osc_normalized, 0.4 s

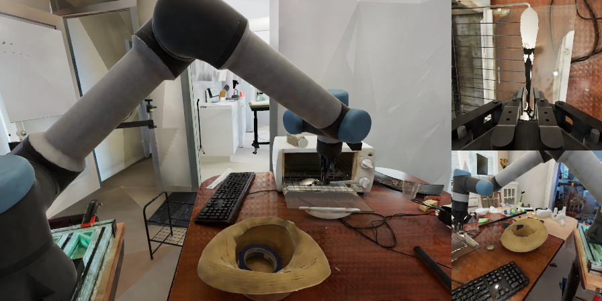R 772 245 126, 11 18 -98, -35 -91 -21, 12. Camera 269 -379 455, 23 93 -28, 97 -25 -5

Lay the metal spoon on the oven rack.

[0.000, -0.003, -0.002, 0.007, -0.004, 0.005, 1.00]
